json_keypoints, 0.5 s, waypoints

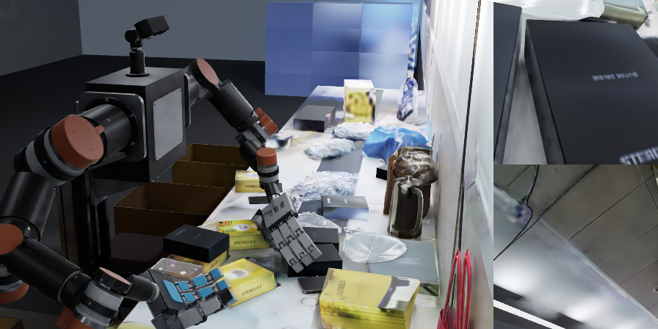R 420 -534 242, 81 34 47, 28 -94 19, 140, tips -102 -35 149, -164 -201 127, -133 -217 126, -105 -236 123. L 464 91 47, 57 24 -79, 66 -71 26, 141, tips -104 38 147, -156 203 128, -125 218 129, -94 233 128. Camera 777 -1697 908, -24 92 -30, 97 25 0
{"right": {"points": [322.2, -574.3, 185.4, 397.5, -458.5, 227.0, 442.4, -609.4, 257.2], "thumb": [-102.3, -34.6, 149.3], "index": [-164.2, -201.0, 126.8], "middle": [-133.0, -216.5, 126.1], "ring": [-104.6, -235.7, 123.4]}, "left": {"points": [395.8, 62.2, 141.5, 516.8, 33.7, 67.8, 411.2, 147.9, 26.3], "thumb": [-104.2, 37.9, 146.7], "index": [-155.7, 202.9, 128.4], "middle": [-124.7, 218.2, 128.6], "ring": [-93.7, 232.9, 127.7]}}

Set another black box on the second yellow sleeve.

{"right": {"points": [322.3, -574.3, 185.5, 397.5, -457.8, 226.9, 442.6, -610.0, 257.4], "thumb": [-101.6, -34.8, 149.3], "index": [-164.0, -200.7, 127.1], "middle": [-132.8, -216.3, 126.3], "ring": [-104.4, -235.5, 123.6]}, "left": {"points": [416.2, 75.1, 137.8, 537.1, 44.1, 64.3, 433.1, 161.1, 22.5], "thumb": [-104.8, 38.5, 146.5], "ring": [-93.6, 232.7, 127.8]}}
